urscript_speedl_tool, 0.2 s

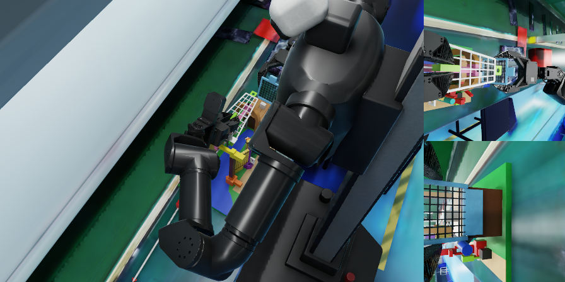R 207 1152 991, -49 50 -71, 82 0 -57, 84. L 69 1036 791, 49 50 72, 83 0 -56, 9. Camera 1265, 0 83 56, 100 0 0

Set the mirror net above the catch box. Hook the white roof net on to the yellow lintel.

speedl(in_tool([0.000, 0.000, 0.000, 0.00, 0.00, 0.00]), a=5) # right
rq_move(56) # right
speedl(in_tool([0.000, 0.000, 0.000, 0.00, 0.00, 0.00]), a=5) # left
rq_move(255) # left
